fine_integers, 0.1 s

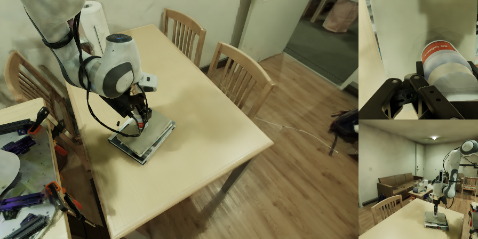R 457 54 121, 0 -1 -100, -28 96 -1, 52. Camera 348 -430 722, 32 52 -79, 86 -51 1
45674,5397,12100,4466,-31091,222,5157

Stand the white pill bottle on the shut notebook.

45626,5725,10719,4858,-31023,-57,1141
